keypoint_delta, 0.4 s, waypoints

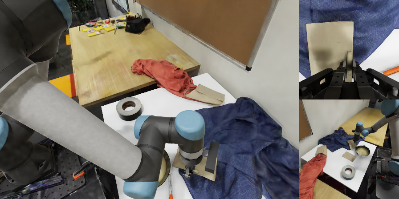R 98 633 238, 9 100 -3, -41 1 -91, 9. Camera 711, -7 71 70, 100 10 0

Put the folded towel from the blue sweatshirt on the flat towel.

R520341490475502500482501517
